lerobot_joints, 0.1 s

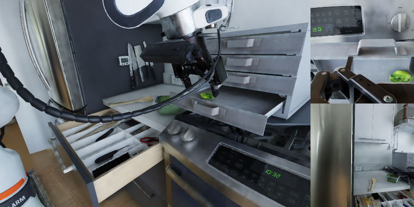R joints -30 -17 -5 -137 15 141 -35, 455 -288 209, 37 -7 -93, 17 98 -1, 88. Camera 60 -500 339, 66 67 -33, 69 -72 -7
{"j1.pos": -30.3, "j2.pos": -17.3, "j3.pos": -5.0, "j4.pos": -137.4, "j5.pos": 14.6, "j6.pos": 141.0, "j7.pos": -35.4, "grip.pos": 100}

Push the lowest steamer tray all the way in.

{"j1.pos": -30.1, "j2.pos": -18.9, "j3.pos": -6.3, "j4.pos": -142.6, "j5.pos": 16.0, "j6.pos": 143.5, "j7.pos": -39.0, "grip.pos": 100}
